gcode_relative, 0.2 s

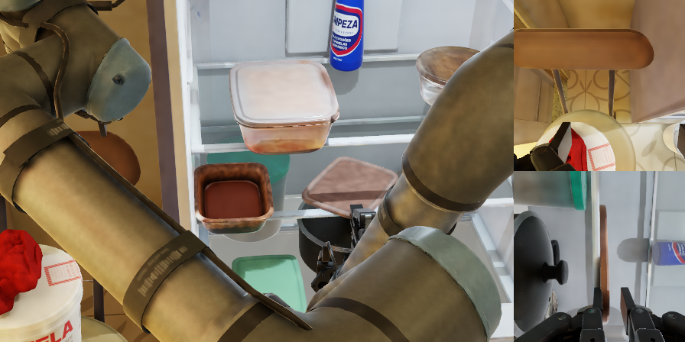R 547 -147 207, 100 0 0, 0 1 100, 18. L 369 285 512, 47 1 -88, -1 -100 -2, 88. Camera -576 120 1096, 82 -7 -57, -8 -100 0

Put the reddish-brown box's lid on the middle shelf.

T1 G91 G1 X0.1 Y0.1 Z0.4 A0.0 B0.0 C0.0 S27.9
